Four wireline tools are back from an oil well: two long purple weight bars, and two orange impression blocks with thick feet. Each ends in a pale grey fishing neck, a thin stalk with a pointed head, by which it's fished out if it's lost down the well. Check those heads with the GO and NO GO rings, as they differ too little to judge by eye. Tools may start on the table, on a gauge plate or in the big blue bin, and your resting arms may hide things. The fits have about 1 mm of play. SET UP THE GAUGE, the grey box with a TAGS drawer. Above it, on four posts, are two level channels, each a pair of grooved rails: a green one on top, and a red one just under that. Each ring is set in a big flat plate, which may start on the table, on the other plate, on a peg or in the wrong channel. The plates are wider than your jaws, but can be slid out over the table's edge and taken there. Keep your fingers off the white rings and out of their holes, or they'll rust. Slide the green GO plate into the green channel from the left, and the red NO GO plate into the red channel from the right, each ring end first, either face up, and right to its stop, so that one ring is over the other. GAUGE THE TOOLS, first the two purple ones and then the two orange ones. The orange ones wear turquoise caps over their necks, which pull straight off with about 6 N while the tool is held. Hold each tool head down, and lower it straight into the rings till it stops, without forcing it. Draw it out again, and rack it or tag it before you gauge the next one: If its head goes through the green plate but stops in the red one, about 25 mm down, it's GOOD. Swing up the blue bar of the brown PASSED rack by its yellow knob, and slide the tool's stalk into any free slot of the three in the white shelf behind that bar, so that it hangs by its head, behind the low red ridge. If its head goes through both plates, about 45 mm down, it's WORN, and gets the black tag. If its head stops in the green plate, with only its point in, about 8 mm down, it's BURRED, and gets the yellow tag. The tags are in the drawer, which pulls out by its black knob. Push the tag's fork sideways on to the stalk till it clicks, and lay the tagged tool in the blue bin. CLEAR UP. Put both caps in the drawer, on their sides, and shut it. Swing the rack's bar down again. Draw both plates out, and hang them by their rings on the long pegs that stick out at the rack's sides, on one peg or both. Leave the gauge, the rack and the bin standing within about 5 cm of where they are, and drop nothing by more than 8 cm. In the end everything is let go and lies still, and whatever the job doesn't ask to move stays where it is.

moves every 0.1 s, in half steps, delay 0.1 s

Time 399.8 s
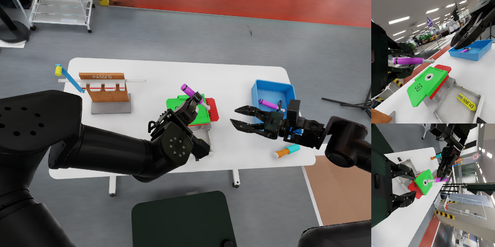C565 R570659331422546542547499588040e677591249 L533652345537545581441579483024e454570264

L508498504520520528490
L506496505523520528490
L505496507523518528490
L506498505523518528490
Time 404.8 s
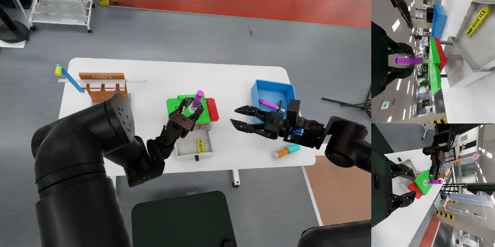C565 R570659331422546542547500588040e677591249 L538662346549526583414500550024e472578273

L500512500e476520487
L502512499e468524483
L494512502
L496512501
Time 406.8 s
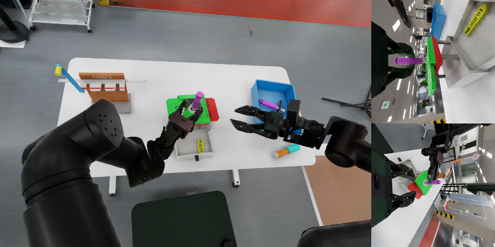C565 R570659331422546542547500588040e677591249 L538664346549526583414500550024e467583271

L499492498e489498495
L498494501e489502495
L498496501
L500496500
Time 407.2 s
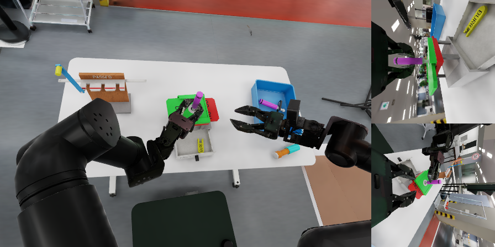C565 R570659331422546542547500588040e677591249 L538664346549527583414500551024e465582270

L500496500
L500496500
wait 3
L502498503
L503498505
L504498502
L504500499
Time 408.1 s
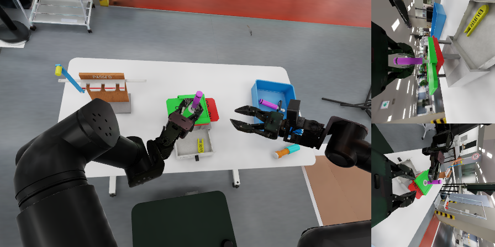C565 R570659331422546542547500588040e677591249 L538663346548526584413500550024e465582270

L504500499
L504500499
L506498501
L504498499
L503498500
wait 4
L500492500
L500486500
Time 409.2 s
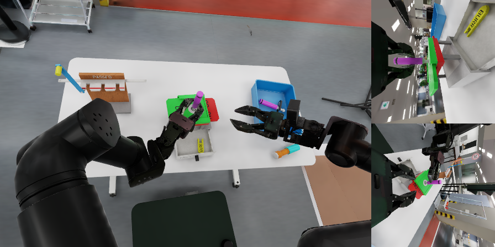C565 R570659331422546542547500588040e677591249 L539663346549526583414500551024e465582270

L498488501
L497492502
L497494502e491502494
L497494502e491502494
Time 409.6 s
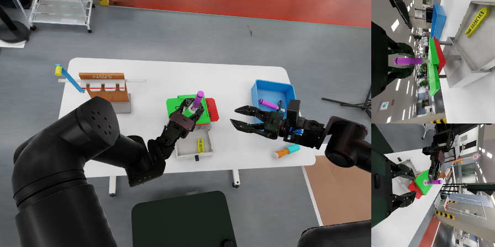C565 R570659331422546542547500588040e677591249 L539662346549527583414500551024e465581270

L498496501
hold
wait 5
R482490481498494501505 L500480500
R462478461498488501505 L500460500
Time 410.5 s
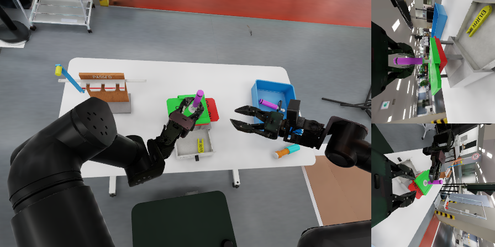C565 R569659331422546542547500588041e677591249 L538661346549526583414500550024e464580270

R457472457498486504500 L500448483500504497490
R462476461498486504500 L497452465501504494490
R468480466498488501500 L491470450500504490490
R467480467498486501500 L494482443498506487490
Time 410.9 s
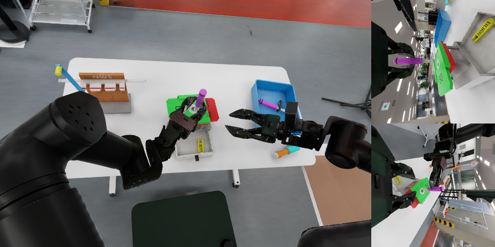C565 R562655323417545533538502592044e677591250 L539652340552524582415503553024e460575268

R470480472497486502500 L490492445496506488490e456514470
R474482477498488501500 L493494446498508487490e457518467
R476482480498488501500 L490494455498506487490
R478484479498486504500 L494496457496506488490
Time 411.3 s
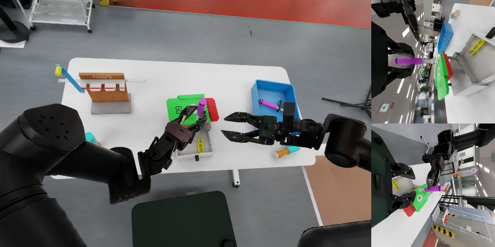C565 R556652316414546524529505595044e676591251 L539649329559520578420511558024e453576263

R481486484500486503500 L495496462496506488490
R483488487498488501500 L496498463498506487490e472522471
R485490489498488501500 L496498466498508487490e471524469
R487490492498488501500 L494500470497506485490
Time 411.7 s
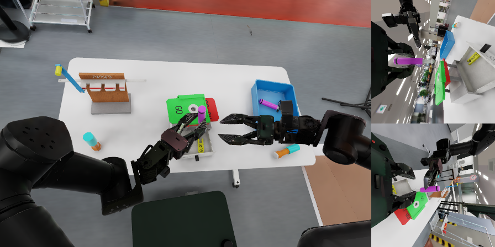C565 R552649312412544514519507598044e675593253 L539648321566515574425519563024e448579259

R490492493498488501500 L494496477498506487490
R490492493497488502500 L497498478498506487490
R491494494497488502500 L495498479498506487490
R493494497498490501500 L496504481497506490490
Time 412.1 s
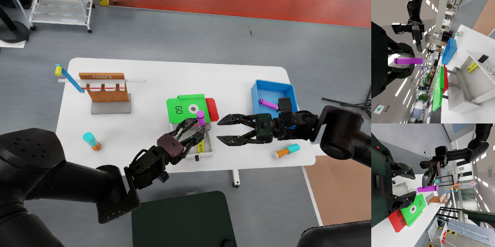C565 R549647309410543505510510599044e673594255 L539646316571508570431527567024e445583255

R497498500 L495504489498504494490
L496502491498504494490e488512484
L496500488497506490490e489516481
L494500492499502491490
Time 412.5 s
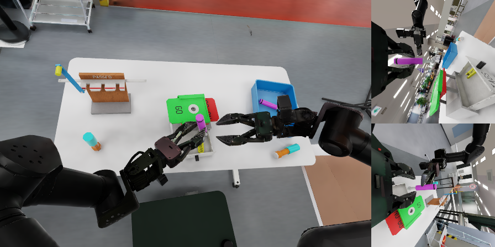C565 R549647309410543502507510599044e672595256 L539646313575505566436532570024e444585253

L497500492500502493490
L500498490499506488490
L498500494500504493490
L496502498
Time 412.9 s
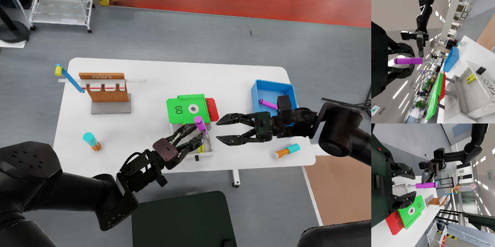C565 R549647309410543502507510599044e672595256 L539646311577500564441537572024e443588251

hold
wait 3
R481506501501498502500
R464510501
R460510499
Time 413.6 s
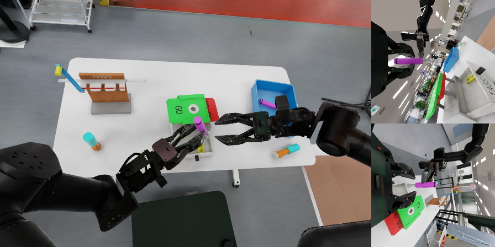C565 R546648309410543501506509599044e671597257 L538646311577500564441537572024e443589251

R472506503
R480506502
R482508503
R484508502
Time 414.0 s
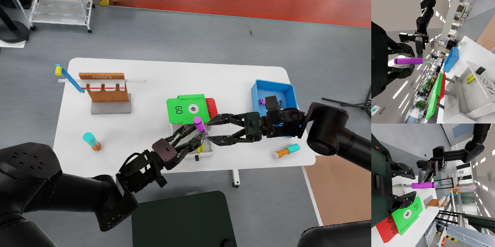C565 R541650309409542501505510599044e667601259 L538646311577500564441537572024e443589251

R487506502
R487506502
R487506502
R488504501
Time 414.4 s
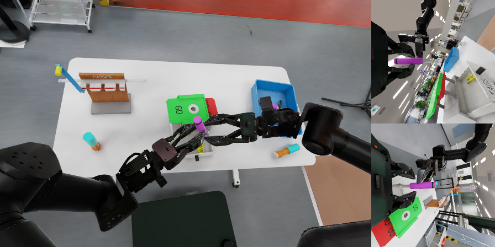C565 R538651309409542501505510599044e665603260 L538646311577500564441537572024e443588251

R493502500
hold
hold
hold
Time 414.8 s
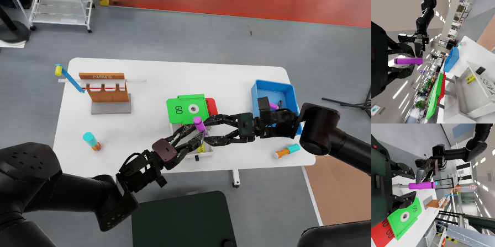C565 R537651309409542501505510599044e665604261 L538646311577500564441537572024e443588251

R500500503503500500460
R501500502503500500460
R500500500500500500464
R500500497500500500476
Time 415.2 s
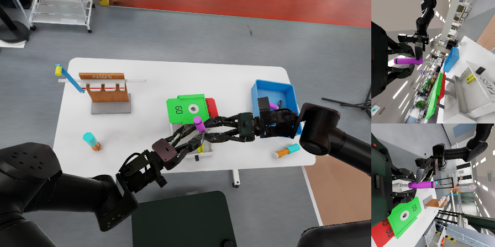C565 R537651310409542502506508599024e665604261 L538646311577500564441537572024e443588251

R500500497500500500476
R499500498500500500476
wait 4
L501500502500500500523
L501500502500500500523
L502500499500500500519
L503502498498500501508
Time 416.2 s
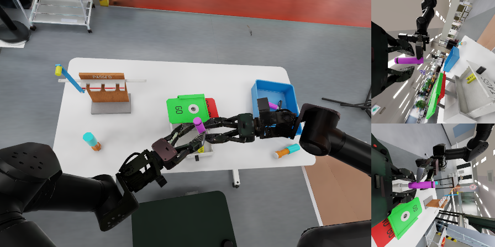C565 R537652309410543501506509599024e665604261 L538646311577500564441537572040e443588251

hold
hold
L500502497
hold
hold
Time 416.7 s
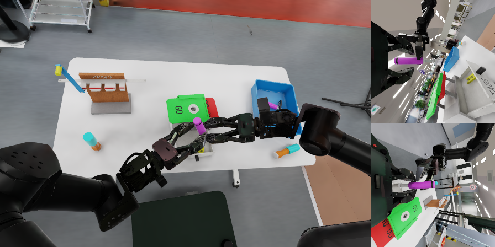C565 R537652309410543501506509599024e665604261 L538646311577500564441537571045e443588251

hold
L489502491
L476500480
L470500479
L473498483
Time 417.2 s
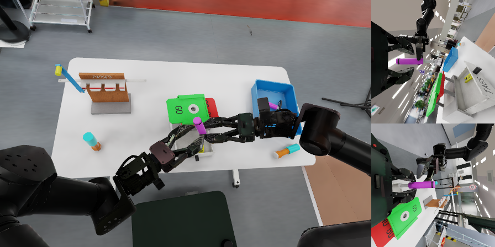C565 R537652309409542502506509599024e665604261 L536646308577501564441537571045e442588249

R503502498487504492490 L477498485
R505502497476510483490 L478498483e478502469
R503494498475512479490 L481498487498500494500e480508468
R502492499476510480490 L481500491496498491500
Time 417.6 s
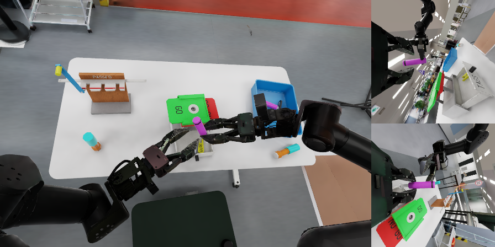C565 R538653308414550500512521597024e664603263 L532646305577500563441537572045e438587245

R500492503487504489490 L491500494498498494500
R501494504486506490490 L496502498493498483500
R506502498476510483490 L500504500486496470500
R504498502473512480490 L504510495482496468500
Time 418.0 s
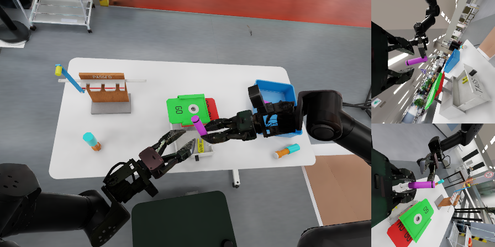C565 R538653307419559496520534592024e660602268 L529646305576495565444547569045e437590242

R503494505473512480490 L507508493481498467500e501542474
R503496505473512480490 L505504494483496466500e499540471
R503498505473512480490 L499506496483494466500
R499498506487506489490 L501510494481496467500
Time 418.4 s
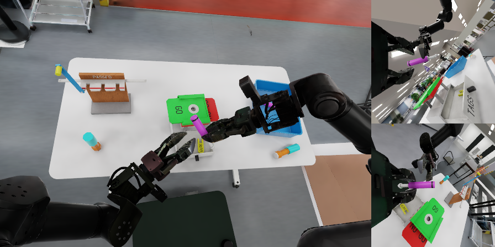C565 R540653306428569489534548581024e652602275 L529648305572486568456567560045e438598238

R499498506 L502508496481496467500
R502504499 L502504496484496467500
R502504499 L502504496484496467500
R502504499 L500504497489498481500
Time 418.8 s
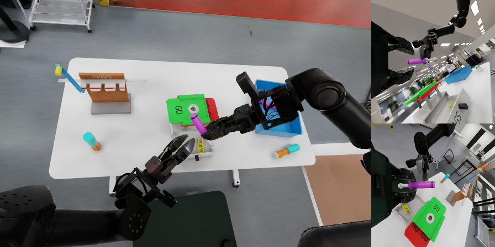C565 R539652307430570488537550579024e650601278 L530649304566478572473582550045e439604235

R502502499 L500500497495498493500
R502502499
hold
hold
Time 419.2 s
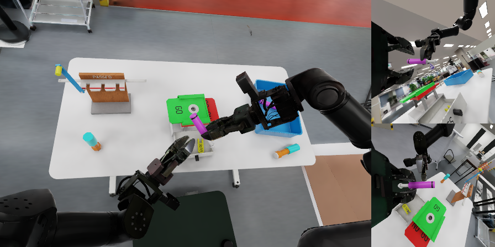C565 R539652307430571488537550579024e650601278 L530649304564477573477586546045e440606234

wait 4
L513498515
L526494526
L533488528
L523490523
L517492517
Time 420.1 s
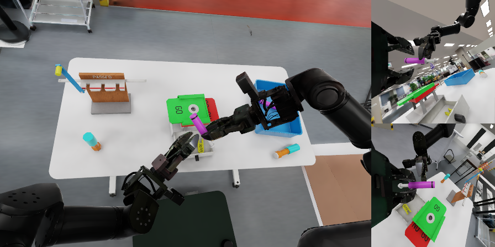C565 R539652307430571488537550579024e650601278 L534649308563478574477586546045e442606237

L514494517
L513492515
L512492513
L514494512
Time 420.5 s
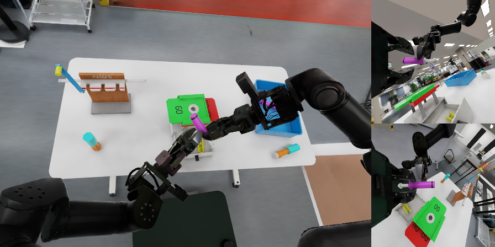C565 R539652307430571488537550579024e650601278 L536648311563478574477586546045e443607239

L514496512
L513494511
L507496507
L505498504
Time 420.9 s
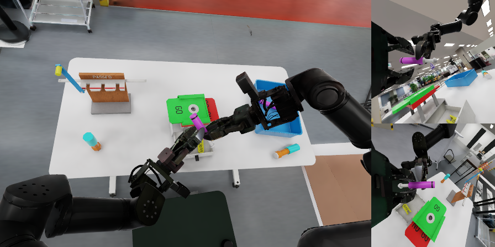C565 R539652307430571488537550579024e650601278 L538647313563477574477586546045e444607240

L503498500
L504498499
L504498499
L504498499
hold
L502500499503500500460
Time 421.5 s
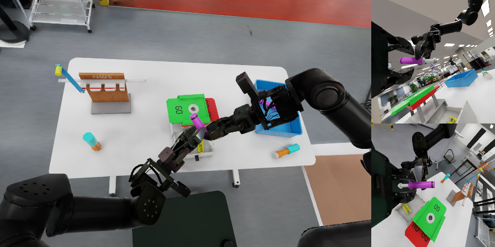C565 R539652307430571488537550579024e650601278 L538647313563477574477586546045e445607241

L500500500501500502460
L500502500500500500464
L500500500500500500477
L500500500500500500477
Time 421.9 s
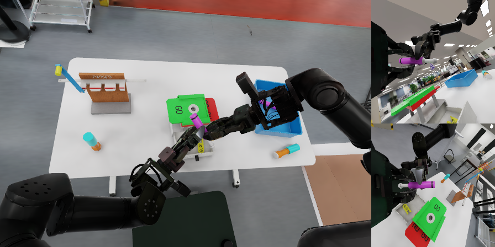C565 R539652307430571488537550579024e650601278 L538647313564477574477585547024e445607241

L500500500500500500477
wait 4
R500500500500500500525
R500500500500500500525
R500500500500500500521
R500500500500500500509
hold
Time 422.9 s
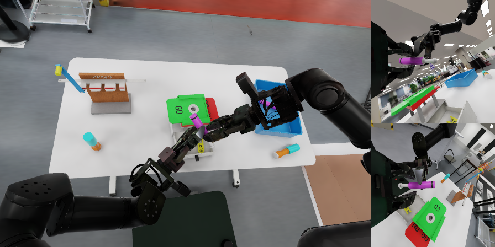C565 R539652307430571488537550579046e650601278 L538647313564477574477585547024e445607241

hold
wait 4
R524482503
R546464506
R560454516
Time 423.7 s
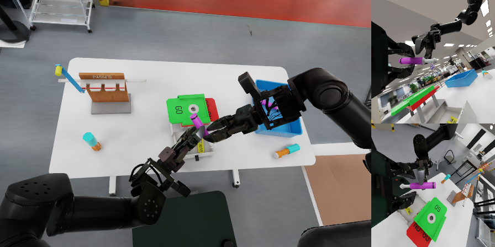C565 R542650307430570487537550578047e651600277 L538647313564477574477585547024e445607241

R537470510502500499500
R540502508504496495500
R554526500504490495500e530478484
R567534501505492494500e540474477
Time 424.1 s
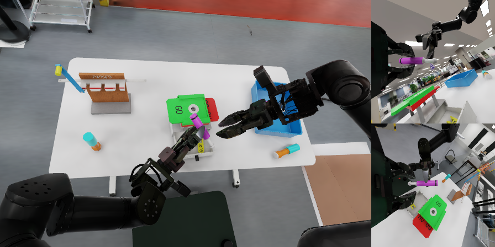C565 R551647309431572487535548580047e657595275 L538647313564477574477585547024e445607241

R548524498503496493500
R545524497503494493500 L474512511496498491490
R556530499504492495500 L449524522493496483490
R566534500504492495500 L432532529492492481490
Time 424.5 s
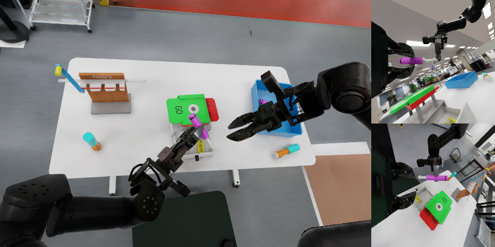C565 R562652309435575486533544583047e662592272 L535648314562475574481587545024e444608240

R548528495501494494500 L452522519493496487490
R545528495501494494500 L453522521493496487490
R555530498504492495500 L443524526492494481490
R568536498504494492500 L435530529492494481490
